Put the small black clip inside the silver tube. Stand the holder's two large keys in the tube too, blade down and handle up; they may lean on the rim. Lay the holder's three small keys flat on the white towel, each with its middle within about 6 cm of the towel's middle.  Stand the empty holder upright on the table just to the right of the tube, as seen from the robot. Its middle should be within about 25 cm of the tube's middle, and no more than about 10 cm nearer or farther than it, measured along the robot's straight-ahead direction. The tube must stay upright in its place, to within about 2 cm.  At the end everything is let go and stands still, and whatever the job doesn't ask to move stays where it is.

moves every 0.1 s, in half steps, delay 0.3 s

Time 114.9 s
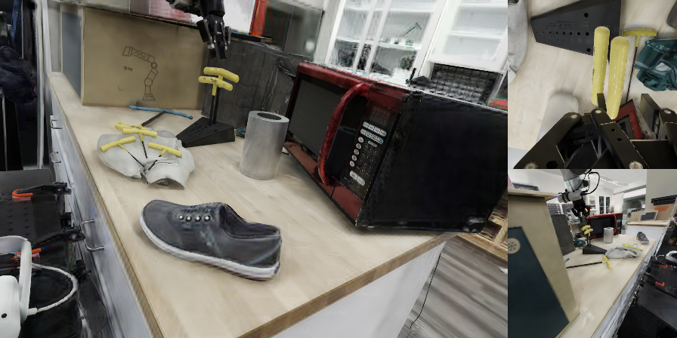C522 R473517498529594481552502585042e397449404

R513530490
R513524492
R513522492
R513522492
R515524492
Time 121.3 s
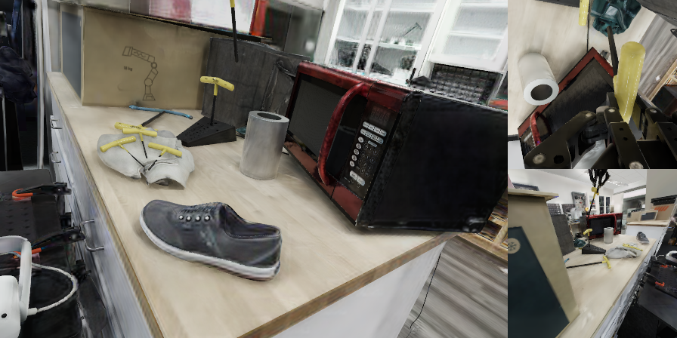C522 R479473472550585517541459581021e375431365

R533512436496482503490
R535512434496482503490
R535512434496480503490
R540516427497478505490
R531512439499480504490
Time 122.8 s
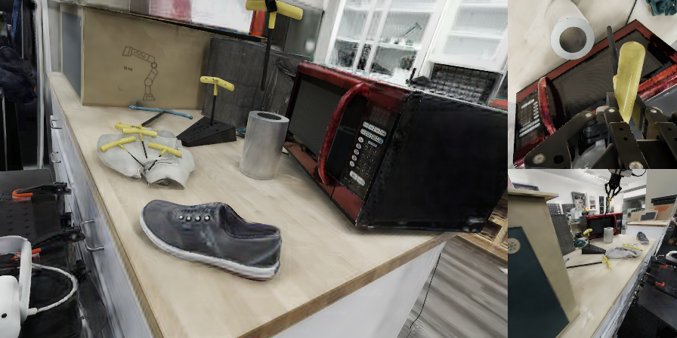C522 R507482438541590516521474594021e380432361

R517512463500484502490
R515510467500486502490
R512506472500488502490
R509504476502490500490
R507502481502490500490
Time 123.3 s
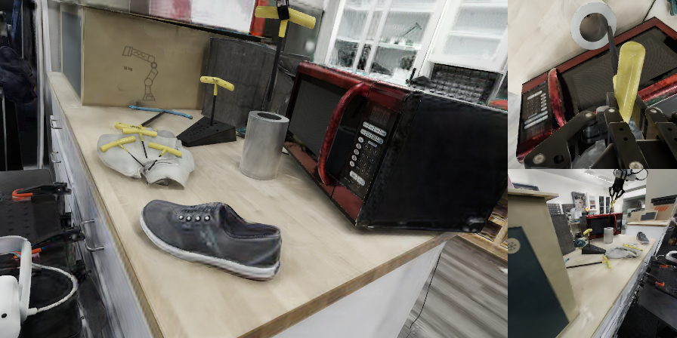C522 R513486427538591515515478596021e381432360

R508502483502490502490
R508502483502490502490
R508502483502492502490
R506500485502492500490
R503496492504494499490
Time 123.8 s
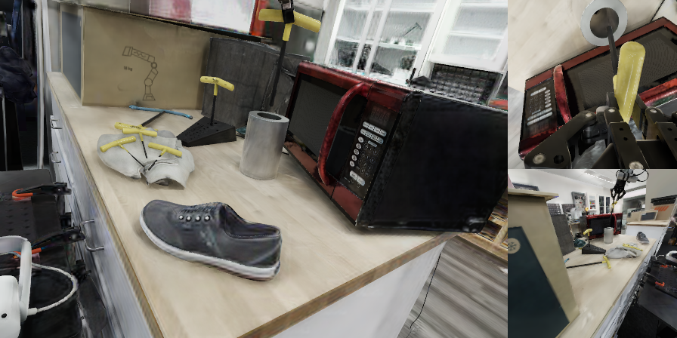C522 R515487424537592515512479597021e382432360

R501494496504494499490
R500494498504494499490
R500494500504494499490
R500494500504494499490
R500494498
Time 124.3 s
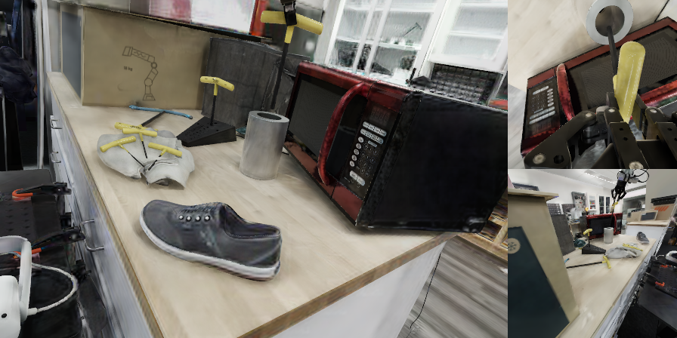C522 R516488422537592515511480597021e382432360

R500496498
R498496498
R496498501
R496498501
R494498501
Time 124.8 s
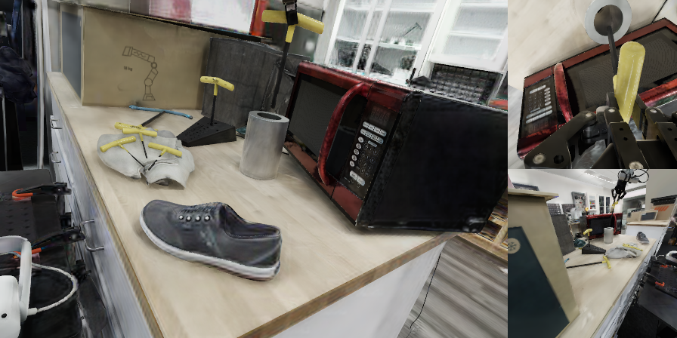C522 R516488422537592517509479597021e382432360

R494498501
R494500501
R496500501
R496502501
R496502501
R496504501
R496504501
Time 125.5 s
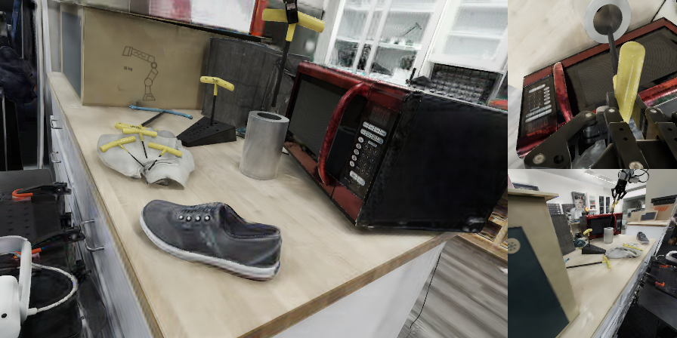C522 R516487422537591517508478597021e382432360

R496504499
R496504499
R498502498
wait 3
R498526502
R497550505497502496490
R499578510
R502594512
R503580508
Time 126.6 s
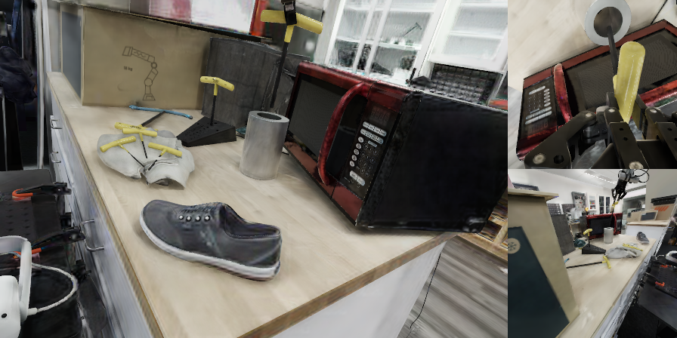C522 R515489422536592517508478597021e382432360

R509582507
R513584506497504496490
R515576506497504496490
R515582508498506498490
R515578508498506498490
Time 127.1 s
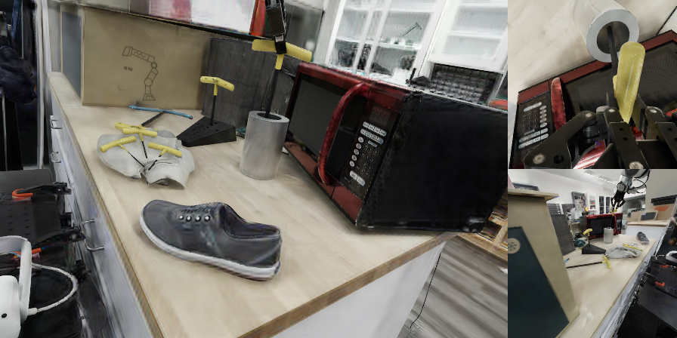C522 R514505424537591518507478597021e383432361

R516574510
R515552508
R515544508
R517536508
R515534506
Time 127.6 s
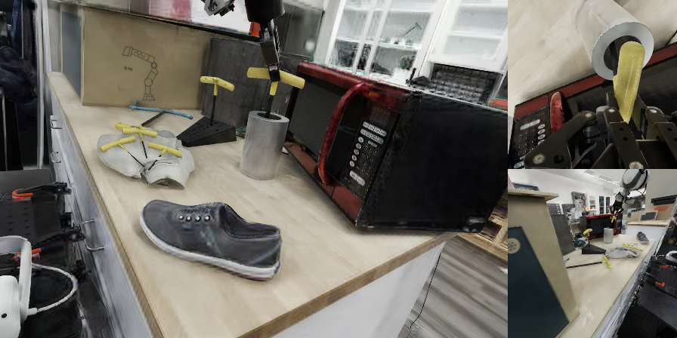C522 R514519426537592517507479598021e385433364

R515530506
R515528506
R515524506
R515522506
R515524506
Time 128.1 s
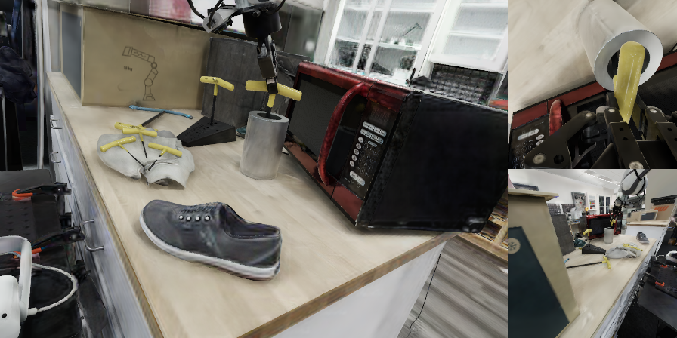C522 R514524426537591516507480598021e387433366

R515524506
R515520506
R515514504
R515508504
R515506504
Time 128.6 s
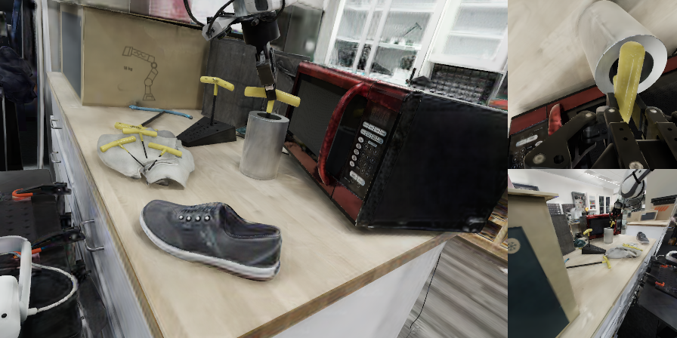C522 R514528427537591516507480598021e388433367

R514504502
R512504502
R512504502
R508500503
R508498503
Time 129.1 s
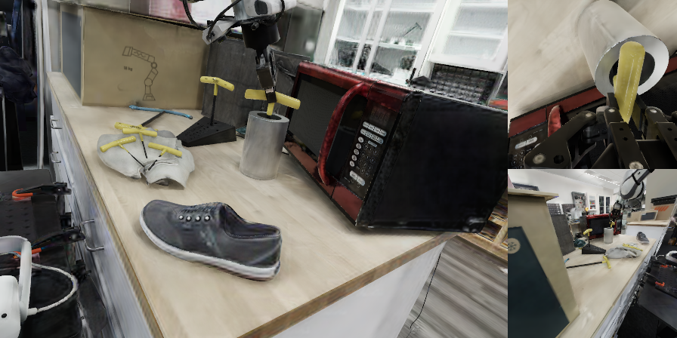C522 R514529427537591516508479598021e389433368

R506496501
R504496501
hold
hold
hold
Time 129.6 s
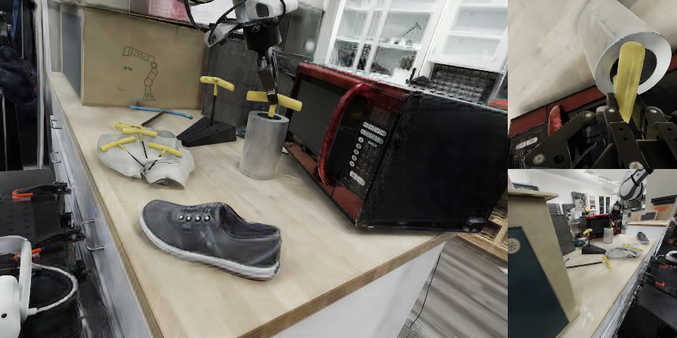C522 R516529427538591516509479597021e390434369

R496502499
R496500499
R496500499
R496500499
R496500499
R496500499
R496500499
R496500499500500500515
R498500498500500500515
R498500498500500500515
R498500498500500500509
